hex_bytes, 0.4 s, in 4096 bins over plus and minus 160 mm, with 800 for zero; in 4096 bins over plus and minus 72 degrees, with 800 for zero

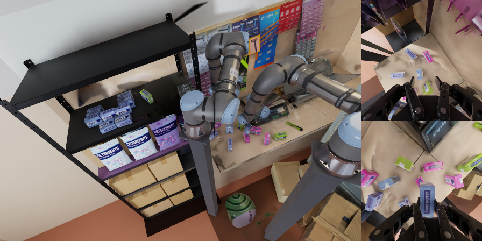R 352 1234 989, 0 100 -4, 86 -2 -51, 37. L 201 1127 1136, -24 97 4, 21 1 98, 63. Camera 1428, -14 72 68, 98 19 0

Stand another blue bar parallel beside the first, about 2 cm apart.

59964DBAA8138236C8FFD8188858737EB7E785C46C
